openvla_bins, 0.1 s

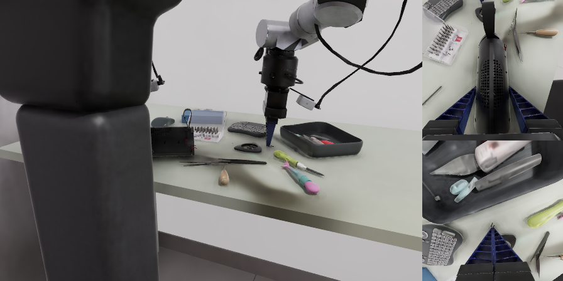R 159 6 884, 0 95 32, -9 32 -94, 3. L -151 10 820, 61 73 31, 9 33 -94, 73. Camera 300, 0 -95 -32

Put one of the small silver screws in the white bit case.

128 128 128 128 128 128 0 128 128 128 128 128 128 81
